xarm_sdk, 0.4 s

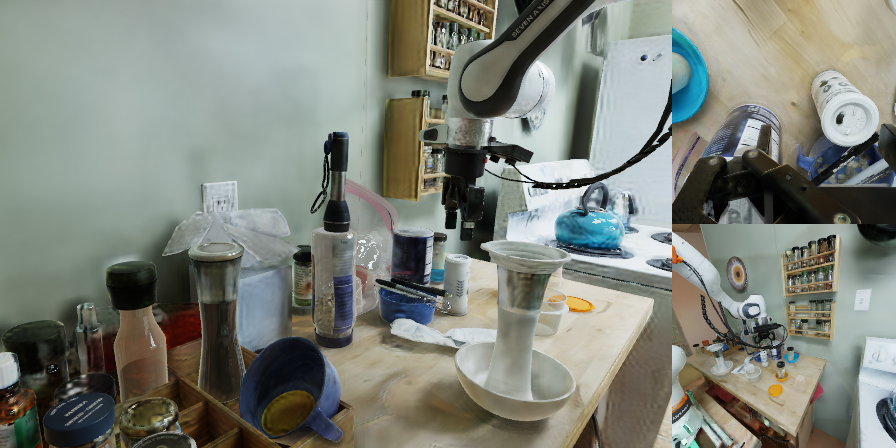R 508 -45 153, 3 -1 -100, -76 65 -3, 77. Camera 110 716 339, 68 -71 -21, -72 -69 2
arm.set_servo_cartesian([508.3, -45.4, 153.0, -178.2, 0.6, -130.4])
arm.set_gripper_position(752)

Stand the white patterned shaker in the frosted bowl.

arm.set_servo_cartesian([488.8, -26.0, 146.4, -179.8, -0.1, -125.0])
arm.set_gripper_position(754)
